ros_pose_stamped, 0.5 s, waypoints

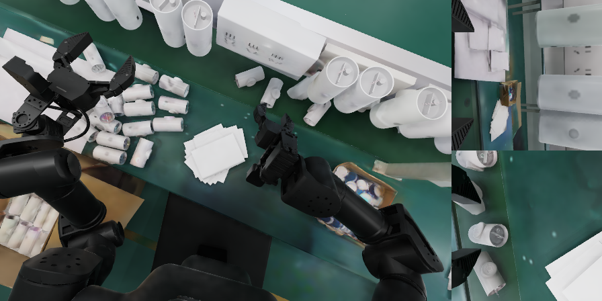R 461 -75 82, 66 -3 -75, 20 97 14, 63. L 485 342 264, 94 -25 -25, -26 -97 -2, 108. Camera 264 29 764, 7 2 -100, 23 -97 0
right_pose: {position: {x: 0.4609, y: -0.0749, z: 0.0821}, orientation: {x: 0.120, y: 0.929, z: 0.029, w: 0.350}}
right_gripper: {position: 0.0633}
left_pose: {position: {x: 0.4850, y: 0.3425, z: 0.2639}, orientation: {x: 0.783, y: -0.109, z: 0.608, w: 0.072}}
left_gripper: {position: 0.1078}

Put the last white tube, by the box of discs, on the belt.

right_pose: {position: {x: 0.4351, y: -0.0964, z: 0.0871}, orientation: {x: 0.121, y: 0.930, z: 0.028, w: 0.346}}
right_gripper: {position: 0.0645}
